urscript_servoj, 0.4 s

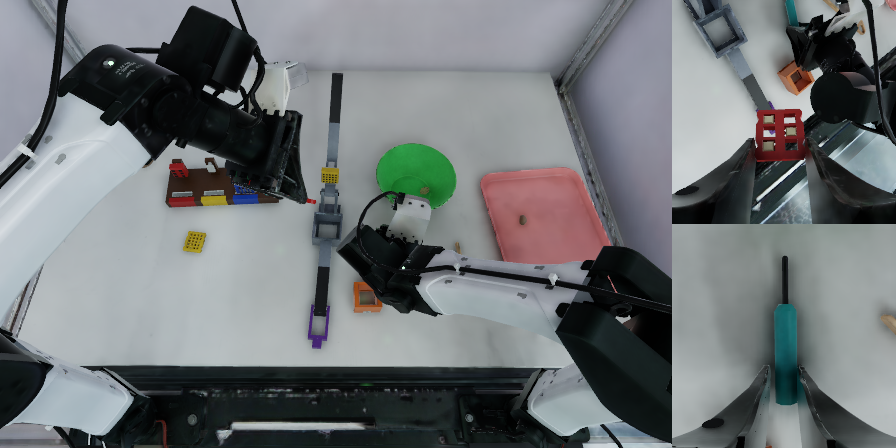R joints 50 97 46 -16 39 57, 272 -113 19, 68 -18 -71, -26 -97 0, 15. L joints -32 95 100 -64 22 -14, 281 57 260, 22 -57 -79, -45 -78 44, 35. Camera 1 4 715, 44 -2 -90, 0 -100 2
servoj([0.8655, 1.6957, 0.7941, -0.2765, 0.6881, 0.9982]) # right
rq_move(214) # right
servoj([-0.5506, 1.6600, 1.7433, -1.1252, 0.3851, -0.2395]) # left
rq_move(154) # left

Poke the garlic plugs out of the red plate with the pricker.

servoj([0.8633, 1.6080, 0.8503, -0.4439, 0.6725, 1.0302]) # right
rq_move(255) # right
servoj([-0.5919, 1.4236, 1.3727, -0.8438, 0.3366, -0.1318]) # left
rq_move(195) # left
